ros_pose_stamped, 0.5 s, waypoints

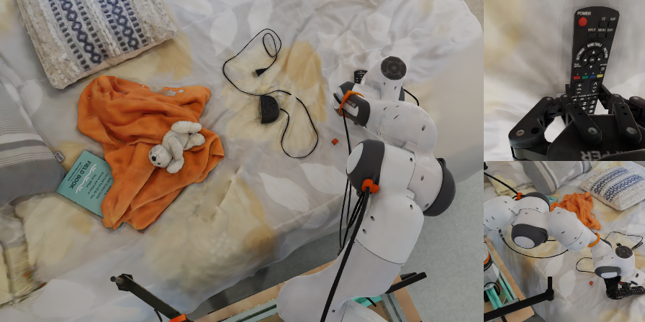R 583 -462 24, 21 -10 -97, 43 90 0, 46. Camera 96 172 1396, 29 -12 -95, -37 -93 0
pose: {position: {x: 0.5830, y: -0.4617, z: 0.0238}, orientation: {x: 0.218, y: 0.969, z: -0.026, w: 0.114}}
gripper: {position: 0.0462}

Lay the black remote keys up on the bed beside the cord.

pose: {position: {x: 0.5827, y: -0.4599, z: 0.0243}, orientation: {x: 0.219, y: 0.969, z: -0.024, w: 0.114}}
gripper: {position: 0.0677}
